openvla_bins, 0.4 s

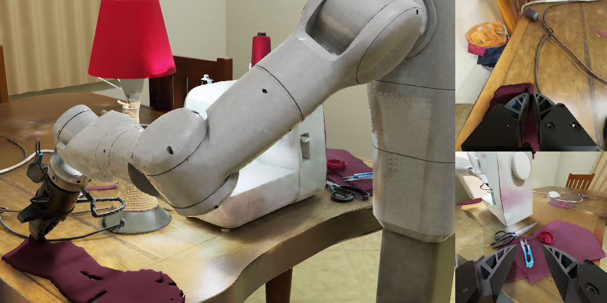R 405 -33 1434, -89 44 11, -3 -29 96, 46. L -365 160 1094, -50 70 51, 50 -25 83, 11. Camera 498, 0 -96 -29

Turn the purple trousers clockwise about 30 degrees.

128 128 128 128 128 128 131 128 128 128 128 128 128 84
